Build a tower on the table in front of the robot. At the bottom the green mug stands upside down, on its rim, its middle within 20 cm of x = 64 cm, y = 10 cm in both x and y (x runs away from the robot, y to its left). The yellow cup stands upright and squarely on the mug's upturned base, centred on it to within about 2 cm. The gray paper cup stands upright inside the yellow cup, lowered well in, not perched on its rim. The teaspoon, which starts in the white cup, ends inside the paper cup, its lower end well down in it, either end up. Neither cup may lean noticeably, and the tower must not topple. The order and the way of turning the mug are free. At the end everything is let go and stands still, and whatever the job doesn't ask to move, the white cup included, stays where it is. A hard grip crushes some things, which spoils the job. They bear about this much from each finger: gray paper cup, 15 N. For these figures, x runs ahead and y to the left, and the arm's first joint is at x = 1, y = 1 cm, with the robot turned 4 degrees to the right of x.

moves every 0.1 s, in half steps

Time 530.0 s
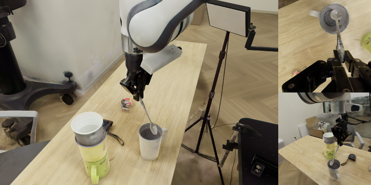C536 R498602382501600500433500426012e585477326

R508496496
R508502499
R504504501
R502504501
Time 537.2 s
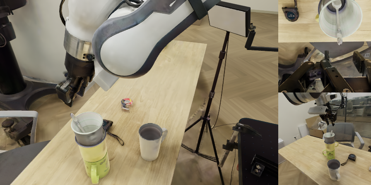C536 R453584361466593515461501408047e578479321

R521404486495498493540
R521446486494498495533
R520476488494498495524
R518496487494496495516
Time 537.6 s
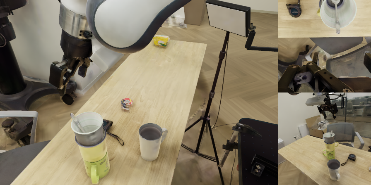C536 R454574361466593516461501408080e583476319

R517502488494496495508
R517500488494496495500
R516500487494498495500
R514498489495498496500
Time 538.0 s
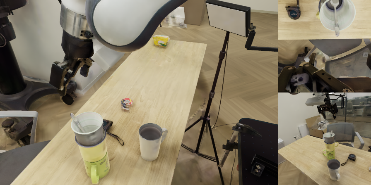C536 R455575360467594514462500408084e583476319

R512496492
R508494496
R507496498
R506498499
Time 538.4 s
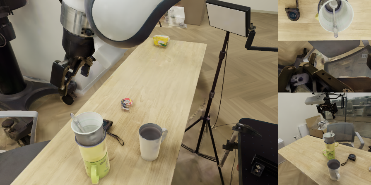C536 R456574359468594512463500407084e584476318

R503502500
R503504500
R503504500
hold
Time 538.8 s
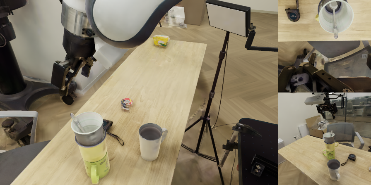C536 R456575359468594512463500407084e584476318

hold
hold
hold
hold
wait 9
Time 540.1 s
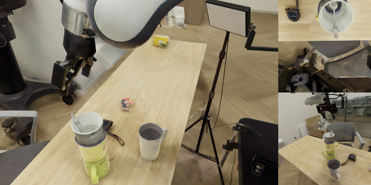C536 R456574359468594512463500407084e584476318

hold
hold
hold
hold
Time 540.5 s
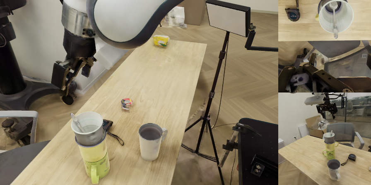C536 R456574359468594513463500407084e584476318

done
